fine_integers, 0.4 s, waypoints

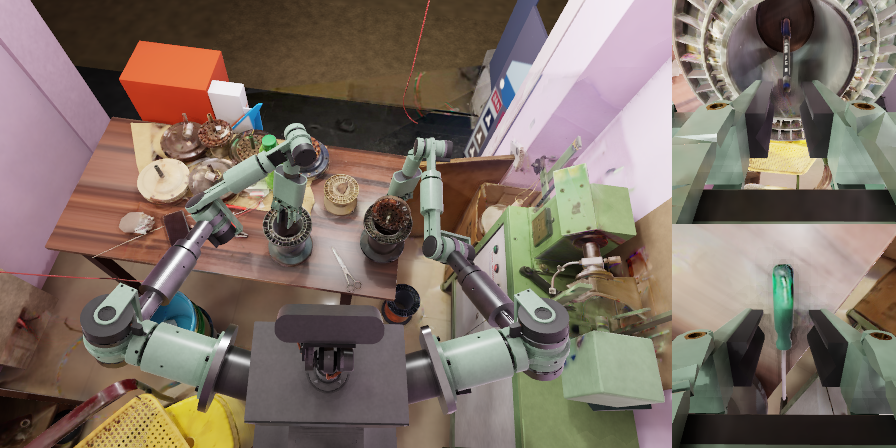R 608 -234 37, -2 6 -100, 40 -91 -6, 30. L 446 142 202, -24 14 -96, -53 -85 1, 18. Camera -153 3 1345, 46 -1 -89, 1 -100 2
60803,-23438,3725,-30109,-6342,75,3044,44614,14241,20245,-29214,8408,4267,1796

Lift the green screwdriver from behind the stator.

60743,-23474,2212,-30086,-6351,42,2954,44614,14235,20246,-29215,8410,4265,1963
